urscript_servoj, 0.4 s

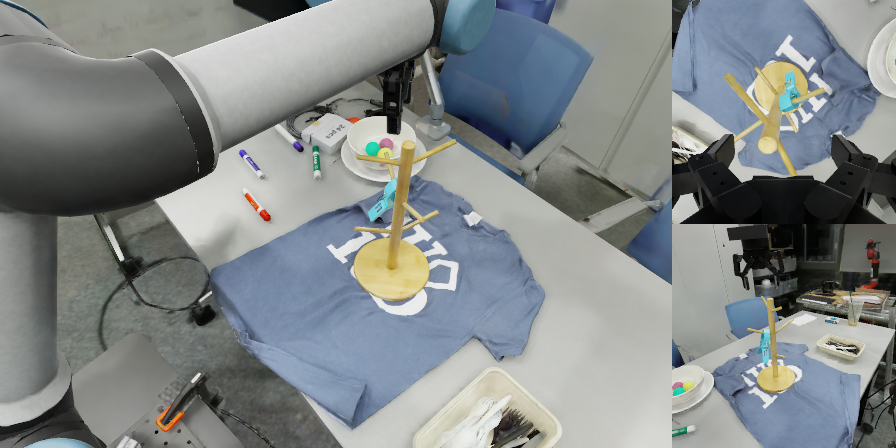R joints -183 -66 70 -94 -95 241, 669 76 394, 1 -9 -100, 90 44 -4, 85. Camera 104 -292 874, 49 44 -75, 67 -74 0
servoj([-3.1950, -1.1606, 1.2197, -1.6411, -1.6612, 4.1978])
rq_move(0)

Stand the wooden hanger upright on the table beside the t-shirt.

servoj([-3.2793, -1.1947, 1.2641, -1.6427, -1.5663, 3.6015])
